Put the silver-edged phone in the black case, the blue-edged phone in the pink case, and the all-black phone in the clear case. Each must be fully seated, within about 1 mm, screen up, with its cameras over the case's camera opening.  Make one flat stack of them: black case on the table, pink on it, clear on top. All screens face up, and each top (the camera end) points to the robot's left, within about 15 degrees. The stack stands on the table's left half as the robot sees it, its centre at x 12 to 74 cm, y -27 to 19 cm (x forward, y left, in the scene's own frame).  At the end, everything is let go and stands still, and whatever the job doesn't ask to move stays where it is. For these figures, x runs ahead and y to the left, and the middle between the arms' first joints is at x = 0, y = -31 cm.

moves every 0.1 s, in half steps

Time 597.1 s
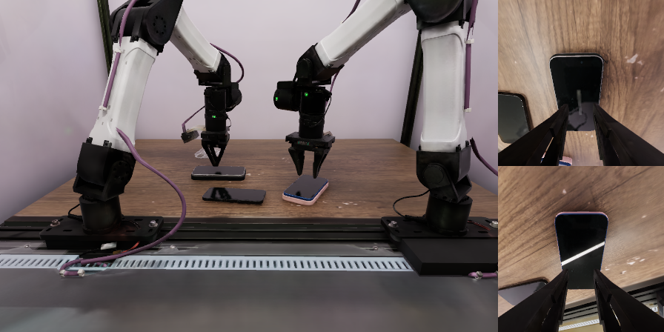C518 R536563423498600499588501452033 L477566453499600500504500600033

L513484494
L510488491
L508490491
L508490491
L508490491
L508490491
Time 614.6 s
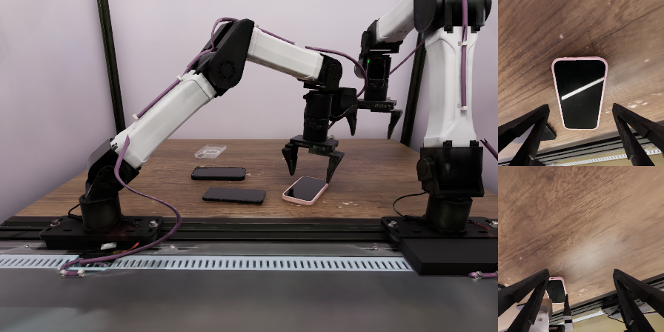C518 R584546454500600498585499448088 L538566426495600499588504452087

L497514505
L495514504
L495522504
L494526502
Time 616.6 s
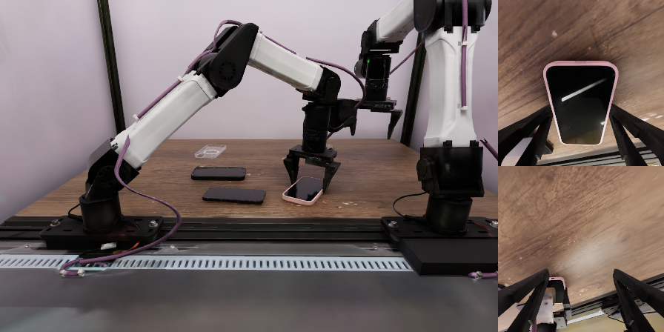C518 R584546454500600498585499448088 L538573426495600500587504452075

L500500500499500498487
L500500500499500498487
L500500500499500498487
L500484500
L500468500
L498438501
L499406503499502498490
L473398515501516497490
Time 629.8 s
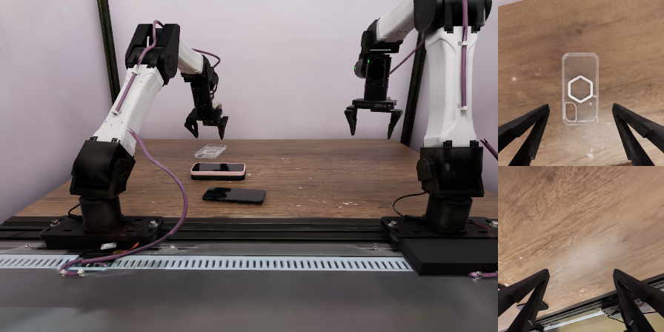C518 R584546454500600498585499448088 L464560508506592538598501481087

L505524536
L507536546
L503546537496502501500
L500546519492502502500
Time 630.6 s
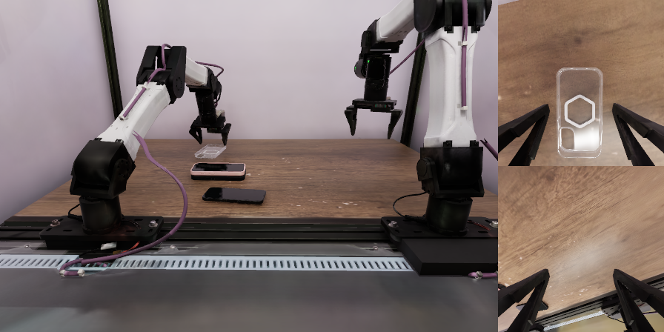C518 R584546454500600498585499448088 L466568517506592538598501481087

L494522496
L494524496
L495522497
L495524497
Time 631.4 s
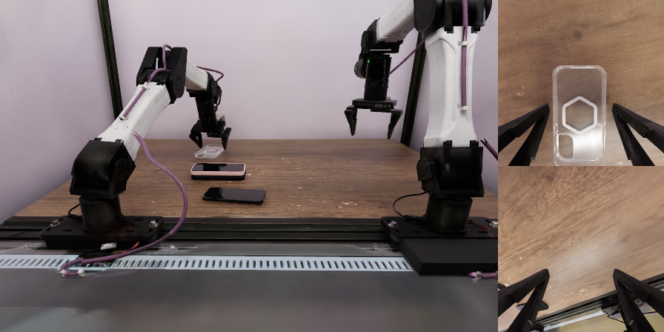C518 R584546454500600498585499448088 L466572517506592538598502481087

L494512496
L494512496
L494512496
L494510496
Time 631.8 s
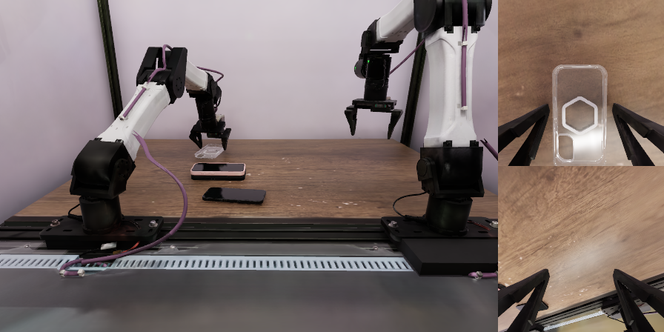C518 R584546454500600498585499448088 L466572516506592538598502481087

L495508497
L497508497
L499506498
L501504497
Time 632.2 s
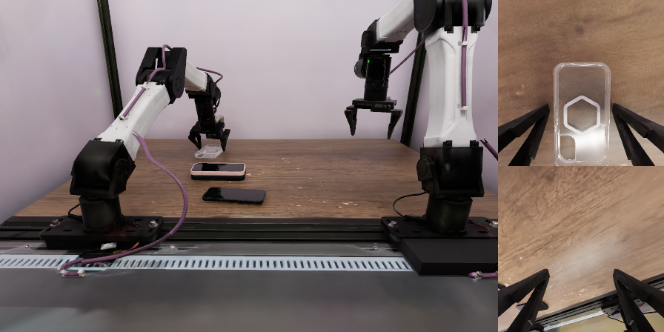C518 R584546454500600498585499448088 L465573516506592538598502480087

hold
hold
hold
L502500499500500500480
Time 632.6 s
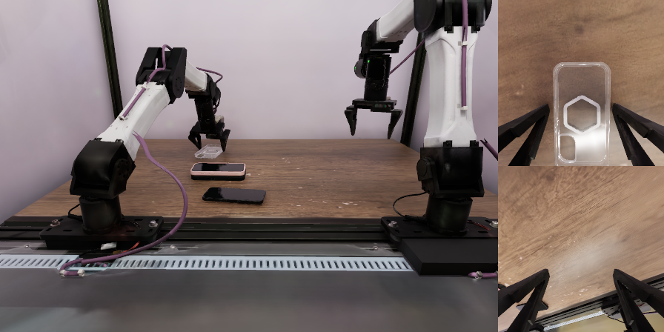C518 R584546454500600498585499448088 L465573516506593537598502480084

L502500499500500500480
L502500499500500500487
L502500499500500500493
L502502499500500500493
L502500499500500500493
L500484500
L500468500
L502432499502500499490
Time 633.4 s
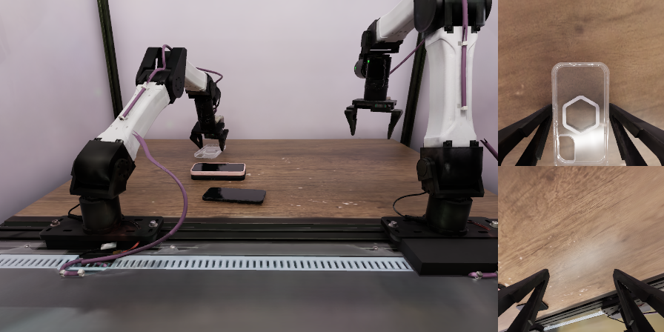C518 R584546454500600498585499448088 L465572516506593537598502480075

L504398499506500498490
L521392481508500499490
L536402457506498500490
L548406440506498498490
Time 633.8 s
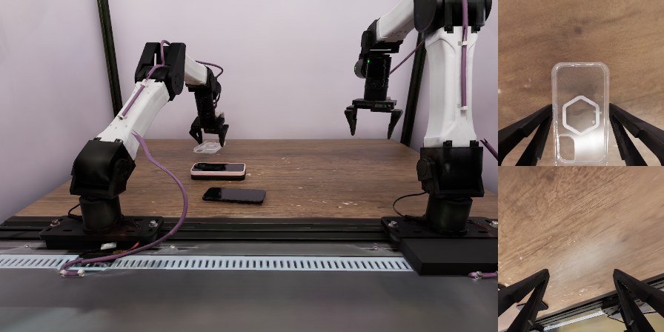C518 R584546454500600498585499448088 L466568512505594535598503480075

L566404437511498496490
L573408441515496495490
L570422444515494495490
L550432467515492495490
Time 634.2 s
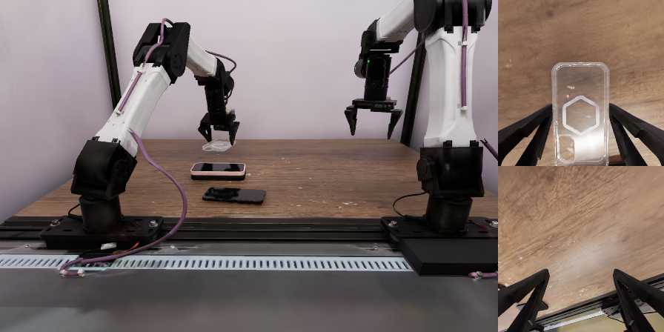C518 R584546454500600498585499448088 L476563500505594533597503477075

L548438468515492495490
L547442462515490495490
L554440447513490496490
L551434463515492495490
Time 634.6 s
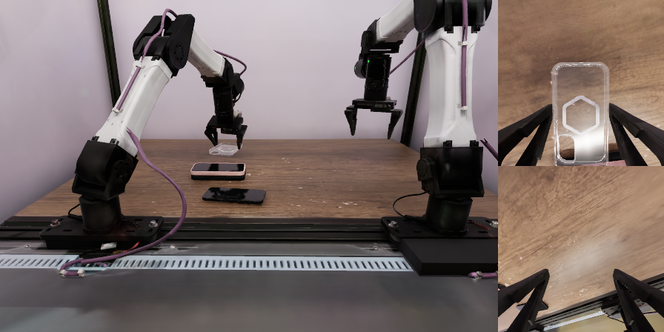C518 R584546454500600498585499448088 L481564493503595532598504479075

L558430464517494493490
L555436461517492493490
L554444447513490494490
L545444458513492494490
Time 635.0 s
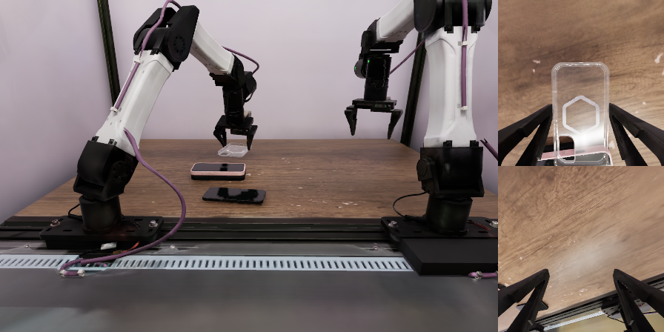C518 R584546454500600498585499448088 L489563484503594533598504479075

L552442458513492494490
L551442456513490494490
L556446446513490494490
L547446456513492494490
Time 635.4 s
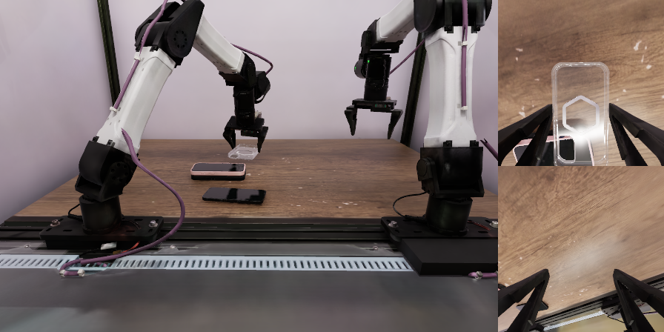C518 R584546454500600498585499448088 L499562475503594534598504478075

L550448452511492494490
L548446455511490494490
L552450445511488494490
L540452454509490495490
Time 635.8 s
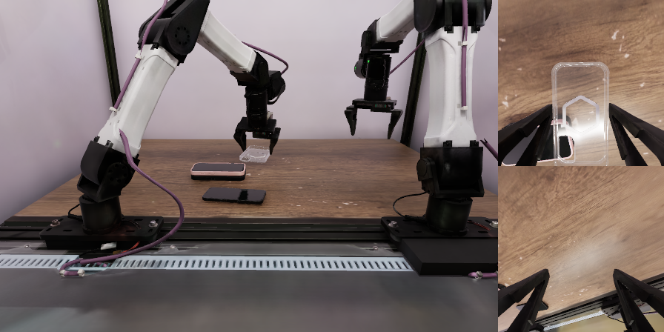C518 R584546454500600498585499448088 L507561467504594535598504479075

L541452445509490495490
L541452445507490496490
L545452437507488496490
L536452448507490496490
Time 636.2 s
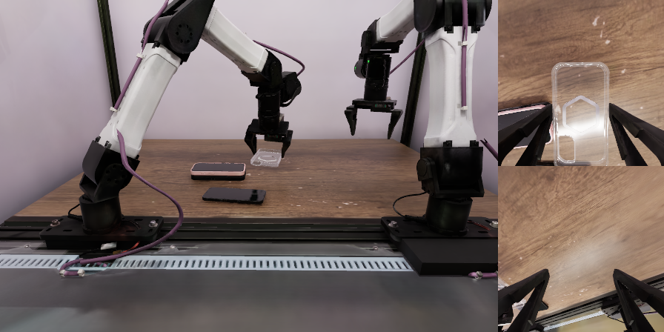C518 R584546454500600498585499448088 L514561460503594535598504480075

L539454445507490496490
L539452445507490496490
L545452439507488496490
L537452452507490496490
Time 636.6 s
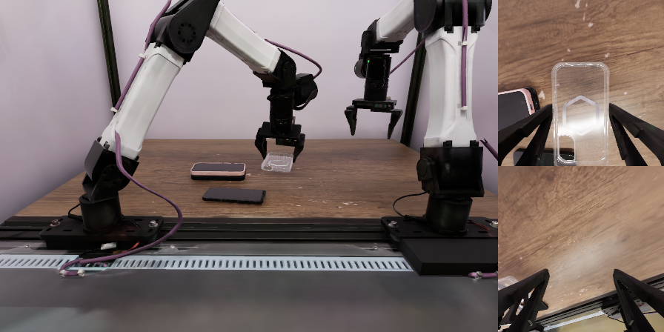C518 R584546454500600498585499448088 L522562448503594534598505480075

L543458450507490496490
L544468454507490496490
L547476451507488496490
L536480463506490498490
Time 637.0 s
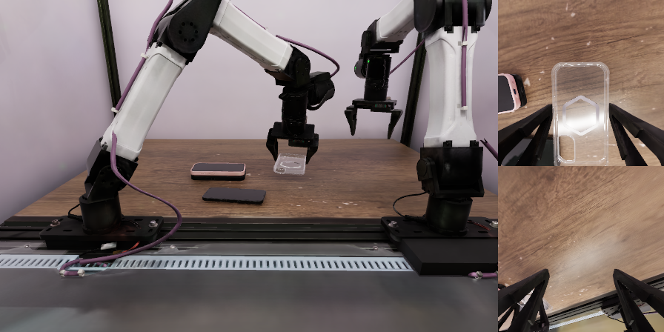C518 R584546454500600498585499448088 L529560440504593536598503480075

L522506478504492499490
L504522499504490501490
L496530508504490501490
L494534508504492501490
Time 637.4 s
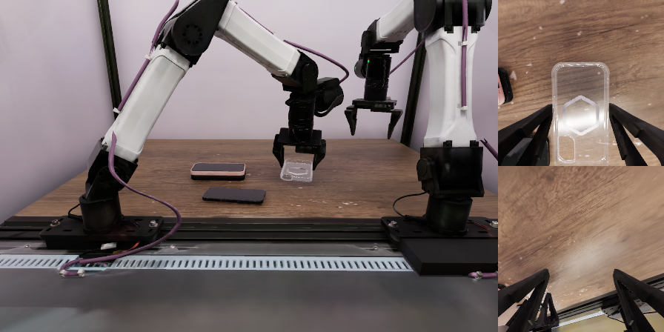C518 R584546454500600498585499448088 L532564437504593535598503481075

L496528508504492501490
L499520509506494500490
L501512508506494500490
L499512509506494500490
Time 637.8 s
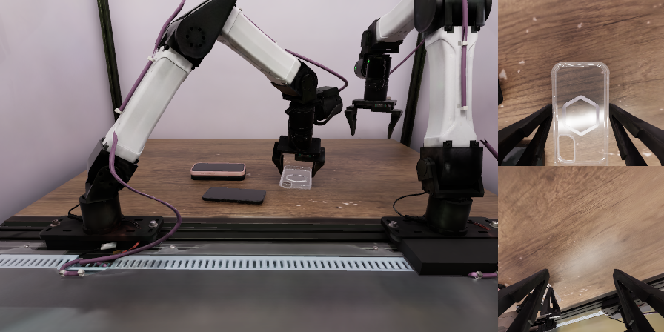C518 R584546454500600498585499448088 L532568437504593536598503482075

L496514508504494501490
L494514508504494501490
L494514506504494501490
L496508506504494501490
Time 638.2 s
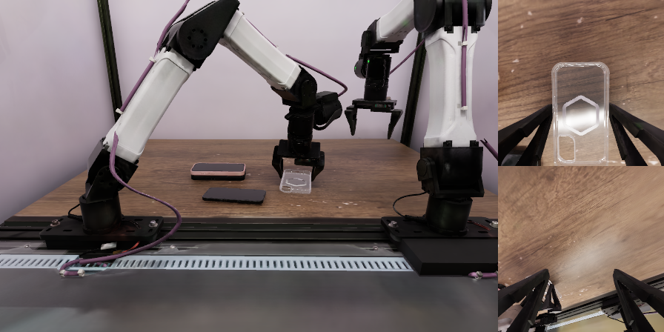C518 R584546454500600498585499448088 L531571437504593536598503482075

L496502506504494501490
L496496508504494501490
L494496508504494501490
L494496506504494501490
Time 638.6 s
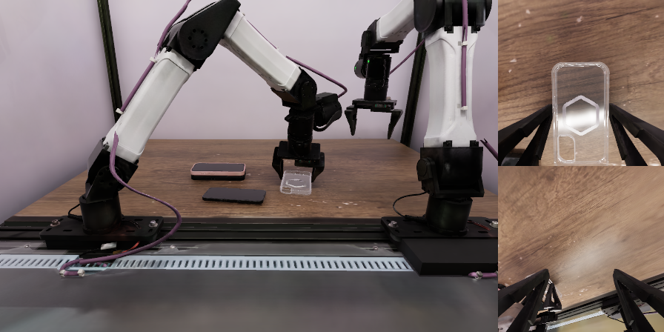C518 R584546454500600498585499448088 L532571437504593536598502482075

L494496506505494503490
L495496504503496503490
L495496504
L496496501
